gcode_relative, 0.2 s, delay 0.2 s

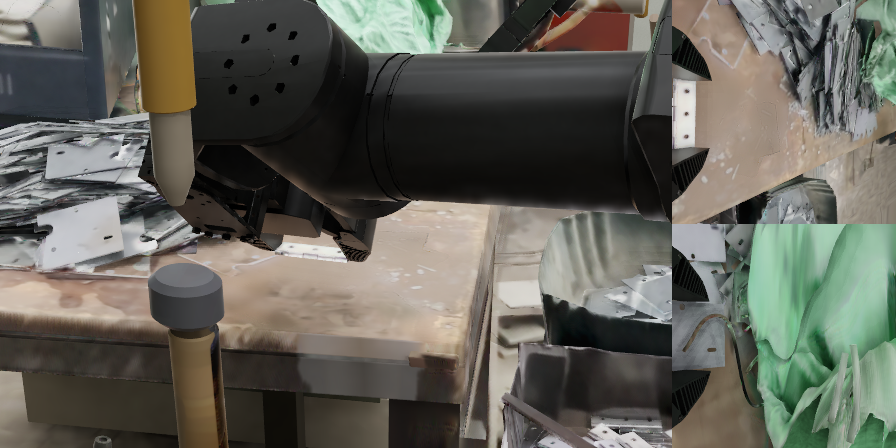R 555 -333 69, 64 2 -77, 3 -100 -1, 56. L 568 140 43, 3 -76 -65, -100 -4 0, 57. Camera 254 887 387, 34 -86 -38, -93 -36 -2

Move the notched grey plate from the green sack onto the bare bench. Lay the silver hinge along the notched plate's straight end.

T1 G91 G1 X-3.5 Y21.8 Z3.1 A0.4 B-0.1 C0.2 S42.4
T2 G91 G1 X-0.2 Y3.6 Z0.7 A-0.2 B-0.1 C0.9 S43.0
